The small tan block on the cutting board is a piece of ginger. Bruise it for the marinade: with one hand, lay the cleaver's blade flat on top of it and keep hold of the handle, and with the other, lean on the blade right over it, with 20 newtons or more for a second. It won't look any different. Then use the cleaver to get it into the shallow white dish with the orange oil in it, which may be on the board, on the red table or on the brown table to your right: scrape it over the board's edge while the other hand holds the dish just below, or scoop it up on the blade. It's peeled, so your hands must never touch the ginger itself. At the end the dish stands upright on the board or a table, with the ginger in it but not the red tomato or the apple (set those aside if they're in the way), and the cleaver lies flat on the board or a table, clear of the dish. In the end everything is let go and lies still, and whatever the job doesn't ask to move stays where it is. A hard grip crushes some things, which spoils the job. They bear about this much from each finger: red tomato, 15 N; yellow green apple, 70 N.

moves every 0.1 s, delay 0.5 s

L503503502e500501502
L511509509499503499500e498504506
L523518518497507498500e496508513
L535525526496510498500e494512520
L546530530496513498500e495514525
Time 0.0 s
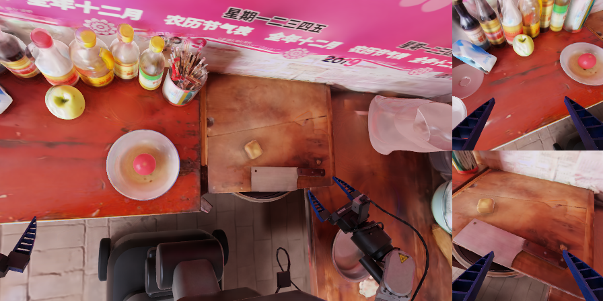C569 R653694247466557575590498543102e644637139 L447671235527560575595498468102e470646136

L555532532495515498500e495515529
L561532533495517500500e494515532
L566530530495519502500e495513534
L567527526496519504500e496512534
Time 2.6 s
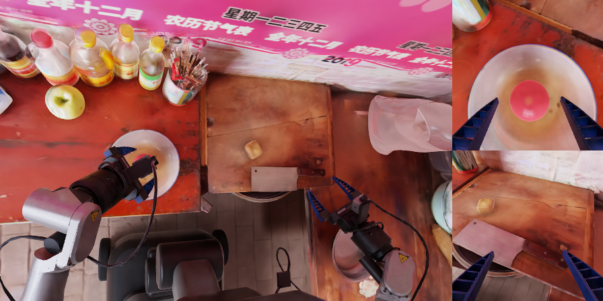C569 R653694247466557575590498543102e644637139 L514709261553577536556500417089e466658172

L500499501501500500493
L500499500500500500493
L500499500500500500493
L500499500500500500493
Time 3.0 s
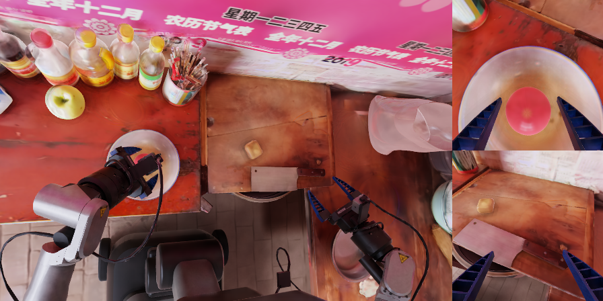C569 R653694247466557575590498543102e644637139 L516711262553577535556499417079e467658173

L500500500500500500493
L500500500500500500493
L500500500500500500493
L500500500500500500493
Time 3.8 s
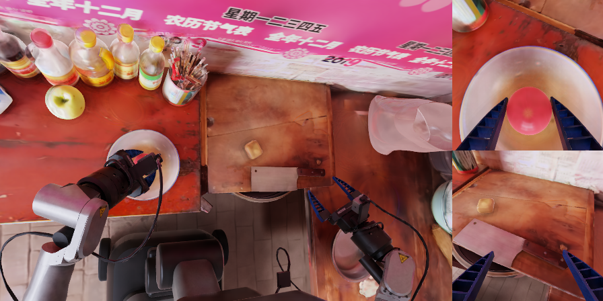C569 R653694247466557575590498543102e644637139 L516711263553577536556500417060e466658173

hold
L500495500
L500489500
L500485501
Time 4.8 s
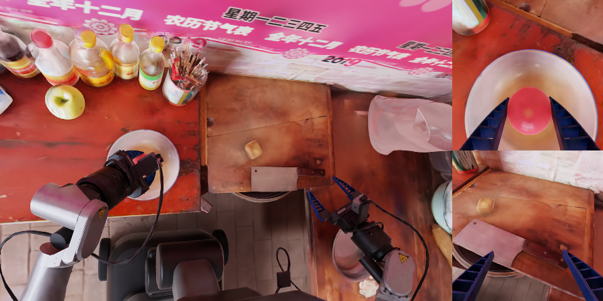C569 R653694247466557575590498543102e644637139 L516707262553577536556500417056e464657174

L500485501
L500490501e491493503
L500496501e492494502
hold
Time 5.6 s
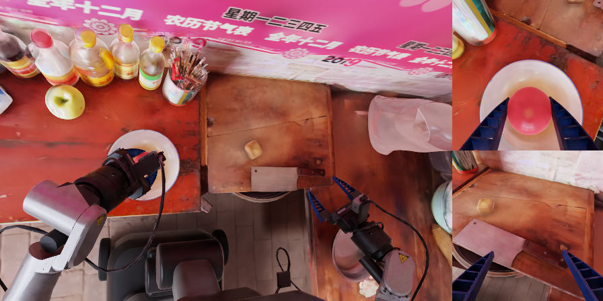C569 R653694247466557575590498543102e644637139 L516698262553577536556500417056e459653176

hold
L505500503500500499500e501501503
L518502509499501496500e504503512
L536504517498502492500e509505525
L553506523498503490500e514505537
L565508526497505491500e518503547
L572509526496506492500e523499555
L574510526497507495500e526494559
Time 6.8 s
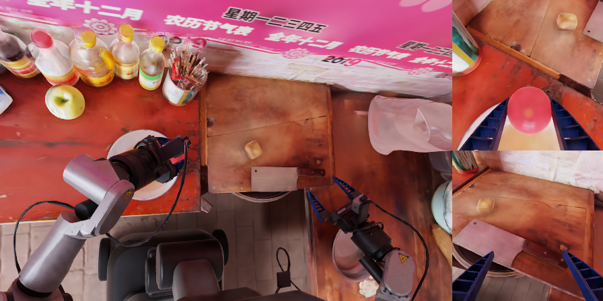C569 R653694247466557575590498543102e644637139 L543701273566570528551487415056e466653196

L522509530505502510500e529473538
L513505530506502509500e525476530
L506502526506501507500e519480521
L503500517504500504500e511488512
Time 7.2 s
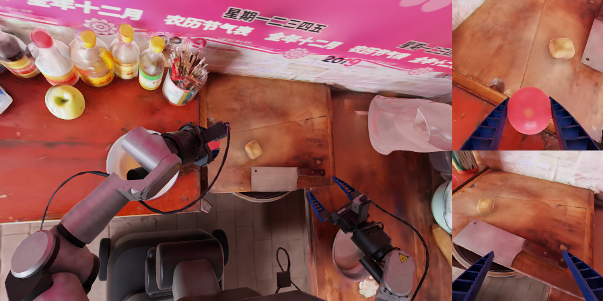C569 R653694247466557575590498543102e644637139 L568707282567571522544486412056e478647217

L502500506e505495505
hold
hold
hold
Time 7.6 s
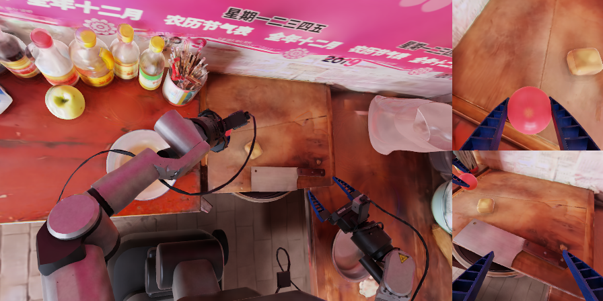C569 R653694247466557575590498543102e644637139 L574710294559576527544498410056e488639229

hold
L501505500
L501510500
L500511499
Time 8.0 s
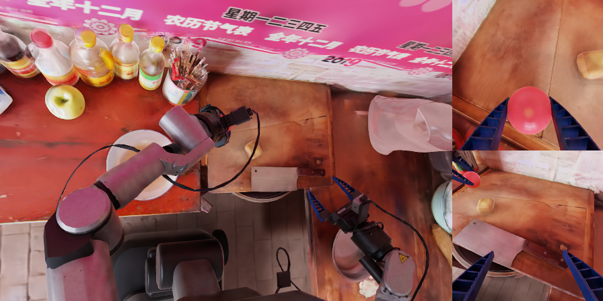C569 R653694247466557575590498543102e644637139 L574710296558577528544500410056e490637231

L500509498
L500504499500500500522
L500502499500500500522
L500502498500501501514
L500502498
L500502499
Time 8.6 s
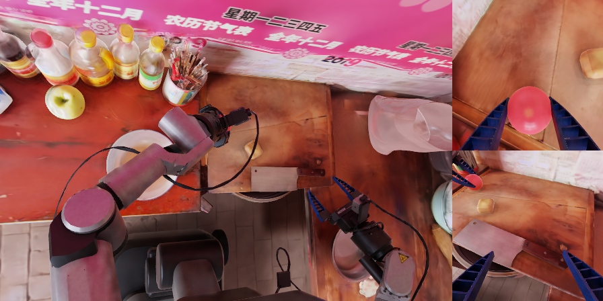C569 R653694247466557575590498543102e644637139 L574713296558577528544500410056e491637231

L499501499
hold
L498496499
L496492499
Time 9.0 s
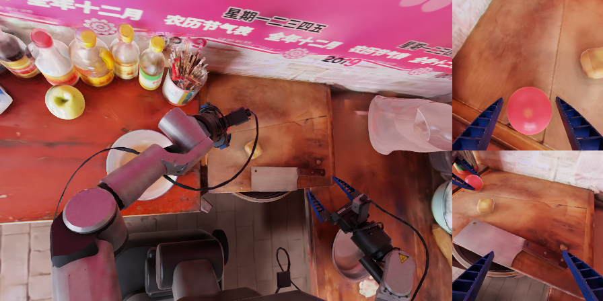C569 R653694247466557575590498543102e644637139 L575714296558577528544500410077e492638231

L496488499
L497487499
L496488499
L496488499
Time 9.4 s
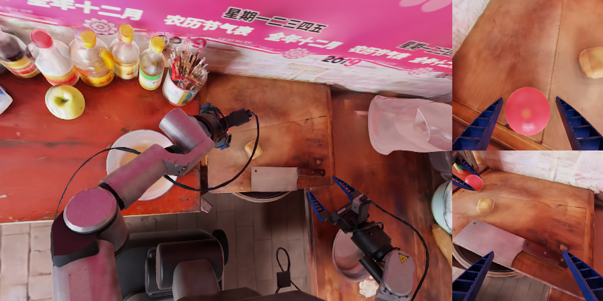C569 R653694247466557575590498543102e644637139 L574713295557577528544500410077e491637231

L496488500
L497487500
L497487499
L497487499
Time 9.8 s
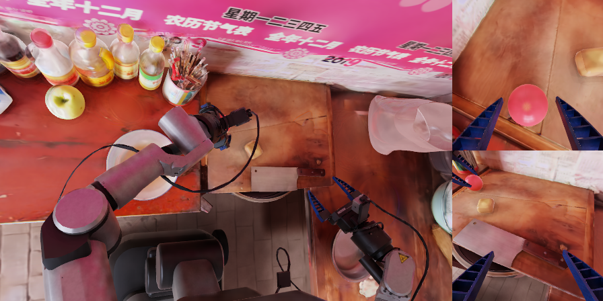C569 R653694247466557575590498543102e644637139 L573709294557577528544500410077e488636231

L498492500
L499497501
hold
hold
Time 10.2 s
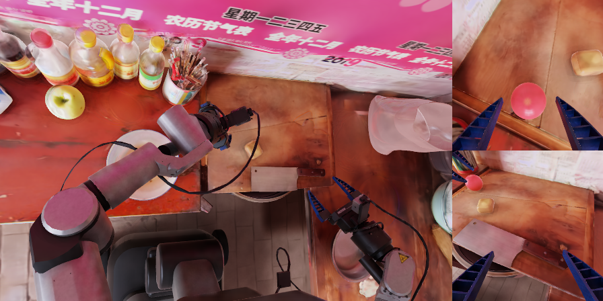C569 R653694247466557575590498543102e644637139 L572704294557577528544500410077e485634232

R496502502500498500500e502501503
R485508508499492501500e508504512
R469516514499485501500e515507525
R457521519498478500500e521508538
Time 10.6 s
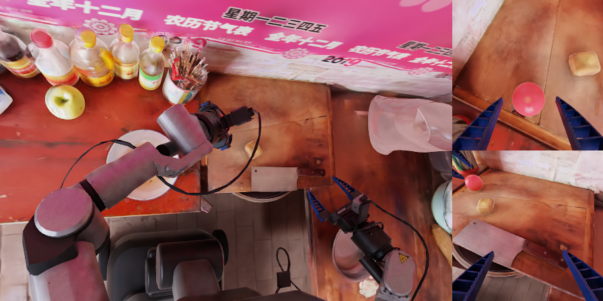C569 R653694247466557575590498543102e645638140 L571702294557577528543500410077e483633232

R452525518497472499500e525507549
R455525516497468496500e526504559
R464524511496466494500e525498563
R479521507496466491500e523491566
R499516505496468488500e521483564
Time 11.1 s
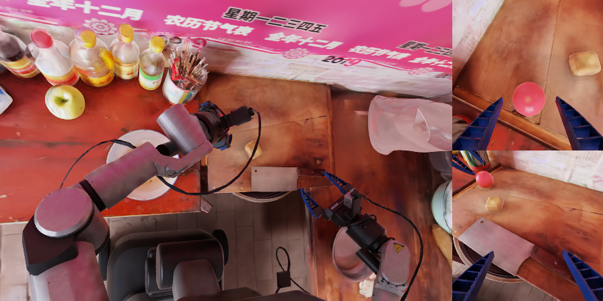C569 R643700251452558566581500559102e650639149 L571702294557577528544500410077e483633232

R517510505497472486500e517477559
R531503506497476485500e514473552
R539497506497481486500e510472544
R541491507498486488500e507474534
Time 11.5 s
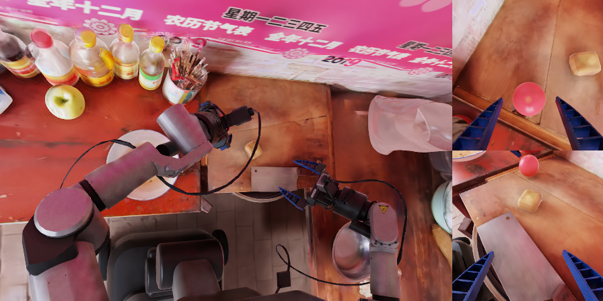C569 R628710255433566534545499589102e660638171 L571702294557577528544500410077e483633232

R535490506498491490500e505479524
R522492504499495494500e503486514
R509496502500498497500e501494506
R503499500
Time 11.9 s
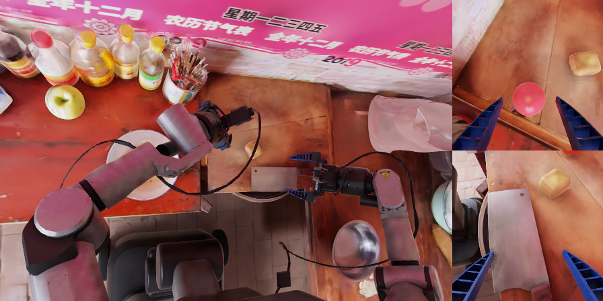C569 R639712256439579507510498599102e666630191 L571702294557577528543500410077e483633232

hold
hold
hold
R502505500500500500460
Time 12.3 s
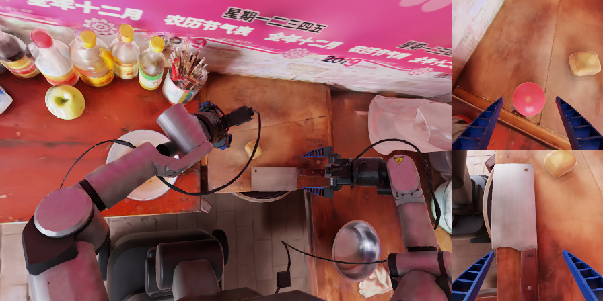C569 R648710257447585501501500600102e668623198 L571702294557577528543500410077e483633232

R503509500500500500460
R502512500499500500460
R501512500499500500475
R501511501500500501487e497499508
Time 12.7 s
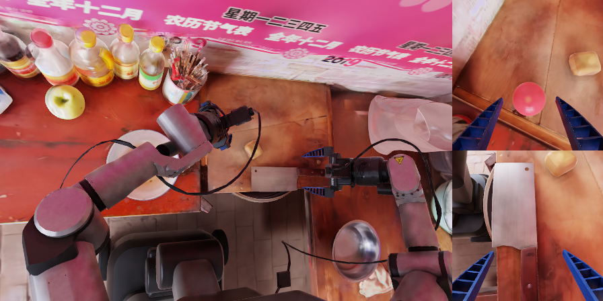C569 R648709257447585501501500600102e668624199 L571702294557577528543500410077e483633232

R501511501e498498508
R504507499
R501502500500500499460
R499500501500500500460
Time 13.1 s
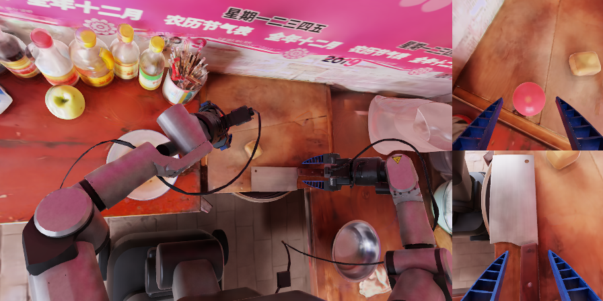C569 R650713257447585501501500600049e667625201 L571702294557577528543500410077e483633232

R500500500500500500467
R500500499500500500473
R499501500500500500473
R500501500500500500473
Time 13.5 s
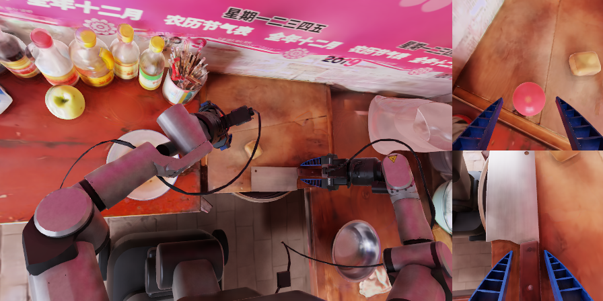C569 R650716257447585501501500600033e666625203 L571702294557577528543500410077e483633232

R500495500
R499490499
R500486501
R500486502
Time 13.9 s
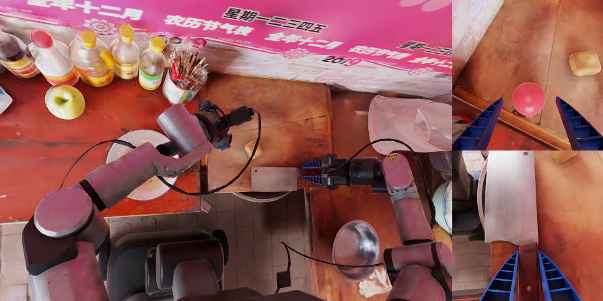C569 R650716257447585501501500600028e667624202 L571702294557577528543500410077e483633232

R500486501
R500485501e507484500
R500485501e507483501
R502487500
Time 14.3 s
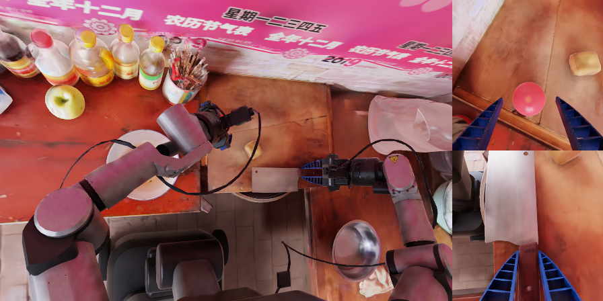C569 R650714257447585501501500600028e668623201 L571702294557577528543500410077e483633232

R500492501
R500496501
R500498501
R500498501
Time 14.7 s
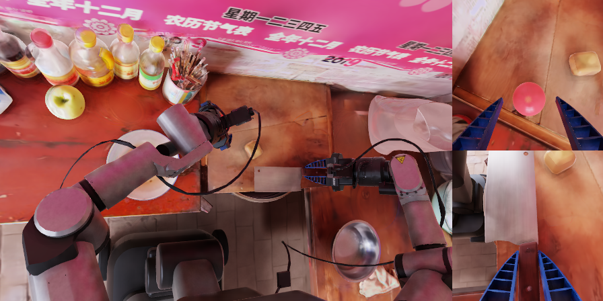C569 R650708257447585501502500600028e670619200 L571702294557577528543500410077e483633232

R499498502
R499498502
R500498501
R500498501
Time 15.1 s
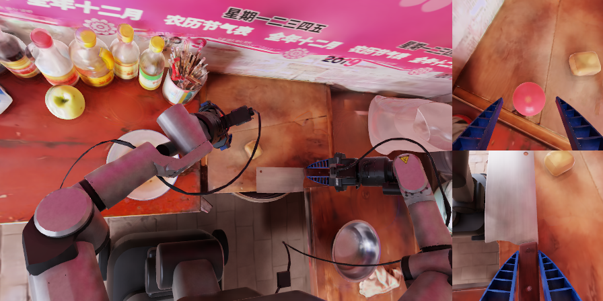C569 R650707257447585501501500600028e671616200 L571702294557577528543500410077e483633232

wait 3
L521497490499502500500e510499504
L563493466498508500500e533495511
L596488442499515501500e553491514
L580489445501514502500e546491511
L536495473501507502500e522495504
L506501495
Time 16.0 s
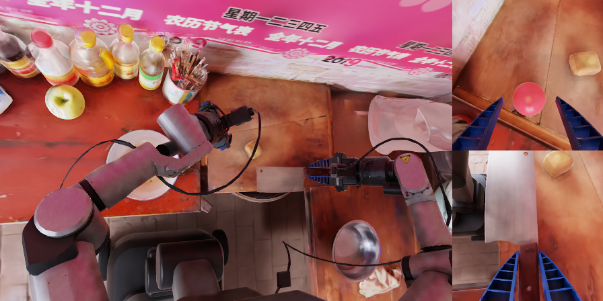C569 R650706257447585501501500600028e671616200 L573703293557578527544500410077e487633233

hold
hold
hold
hold
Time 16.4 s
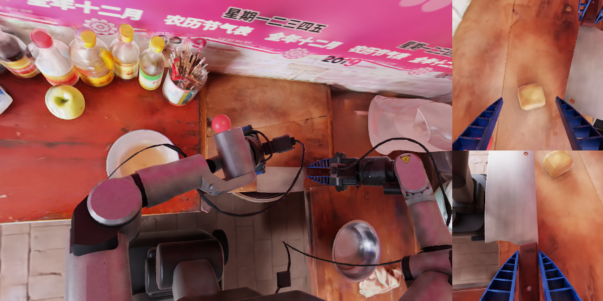C569 R650706257447585501501500600028e671616200 L600699274559579518529500404077e499631236

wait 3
R492502511500504500490e498500506
R474505533500512501490e494500516
R461506549501518502490e491498523
R465505540501515502490e492498520
R483503516500506500490e496499510
R496502502
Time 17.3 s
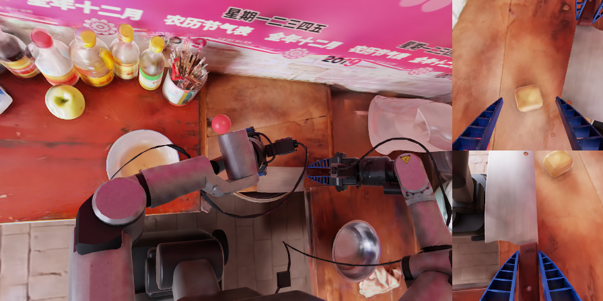C569 R650706259447585502504500600028e670616202 L600699275559579518530500404077e500631236

hold
hold
hold
hold
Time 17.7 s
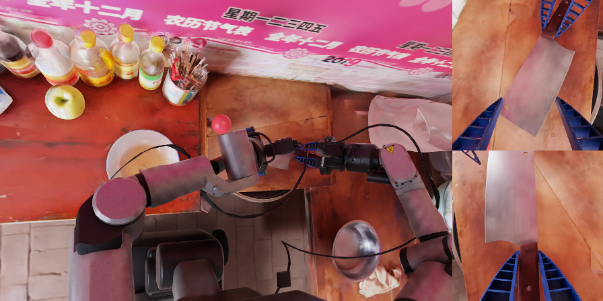C569 R638708274447584514524500597028e669615207 L600699274559579518530500404077e500631236

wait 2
R500504500 L501503500500500500460
R500506500 L502507501500500500460
R500507499 L502511501500500500460
R500507500 L501512501500500500460
R500507500 L502512500500500500467
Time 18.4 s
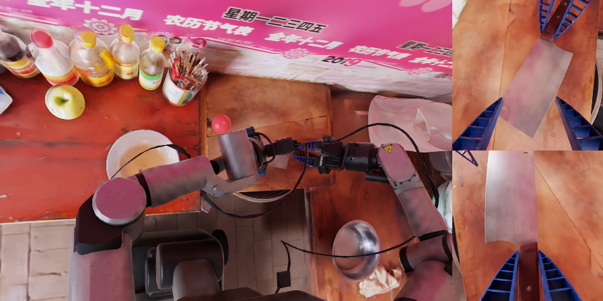C569 R638708274447584513524500597028e668616207 L600699274559579518530500404077e501631236

R500507500 L502511500499500500484
R500504500 L501508500
L499507500
L500508499e501498501
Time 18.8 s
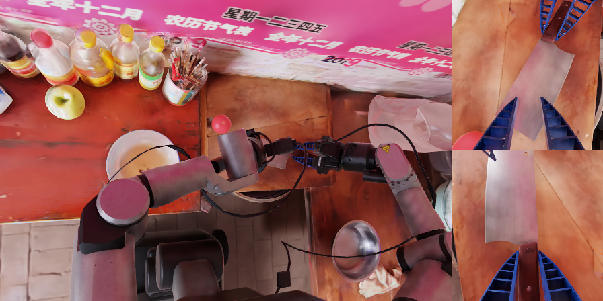C569 R638711273447584513524500597028e668617208 L601702275559579518529500404017e502632235

L500510499e502498501
L499508500
L499507499
L500507499
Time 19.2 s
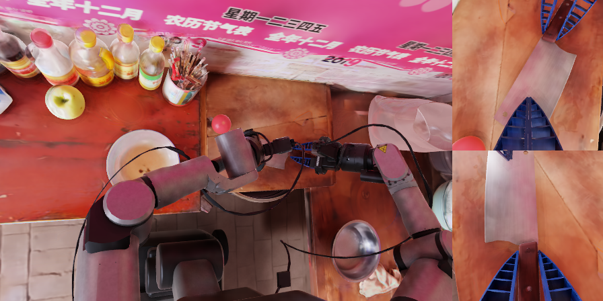C569 R638712274447584513524500597028e667618208 L602705276559579518529500404000e504632235

L499506499
L499505499
L499506498
L499506498
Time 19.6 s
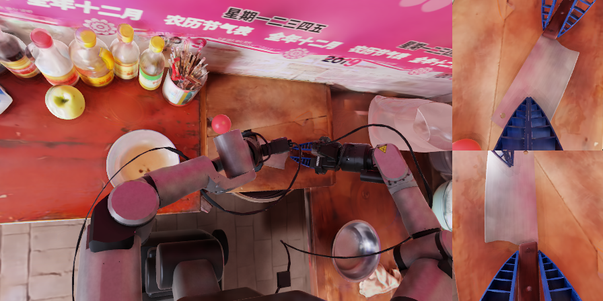C569 R638712274447584513524500597028e667618208 L602708276559579518529500404000e505632235

L498505498e499497502
L498505498e499496502
L497505499
L496506499
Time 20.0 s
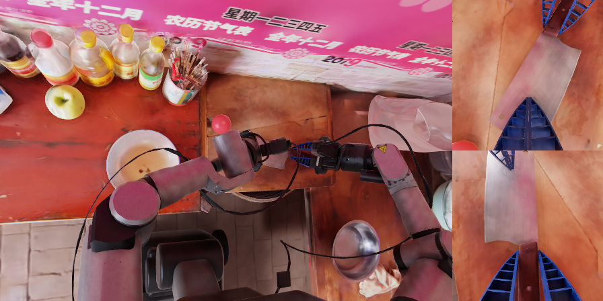C569 R638712274447584513524499597028e667618208 L602710276559579518529500404000e505633234

L495507498
L495508498
L494510498
L494511497
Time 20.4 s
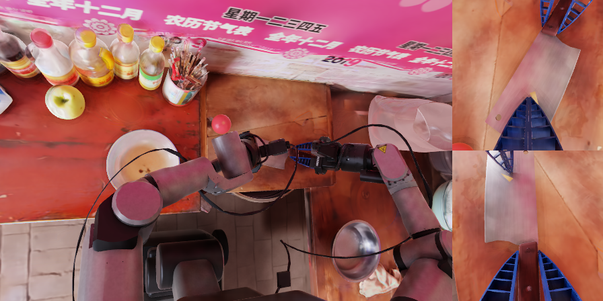C569 R638712274447584513524499597028e667618208 L602711275560578518529500404000e506632234

L493512496
L492513496
L492513495
L492513495
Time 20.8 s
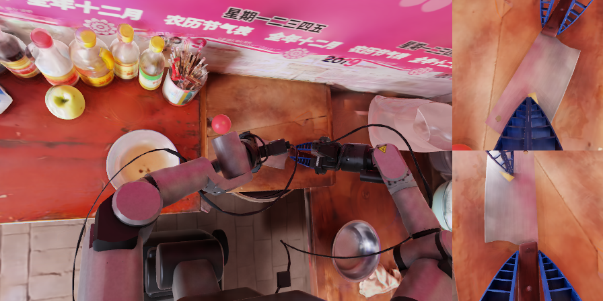C569 R638712274447584513524499597028e667618208 L602711275560578518529500404000e506633234

L491513495499500503500
L491513495499500503500
L491513495499500503500
L491513495498500503500
